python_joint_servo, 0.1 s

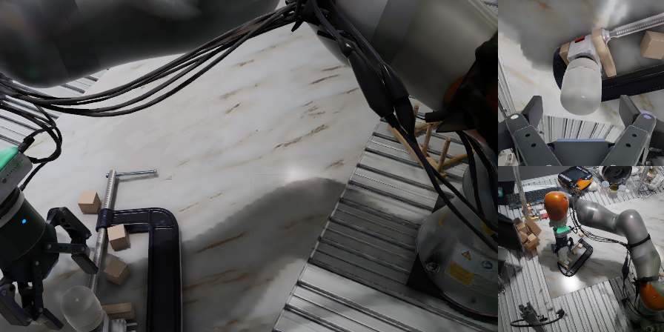R joints 6 77 76 -50 -51 102 48, 472 369 113, -42 1 -91, 15 -99 -7, 84. Camera 82 549 750, 34 -57 -75, -89 -46 -5
arm.servo_j([0.110, 1.344, 1.326, -0.879, -0.886, 1.777, 0.842])
arm.gripper.move(0.084)

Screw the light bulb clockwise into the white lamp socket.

arm.servo_j([0.098, 1.355, 1.352, -0.929, -0.936, 1.770, 0.723])
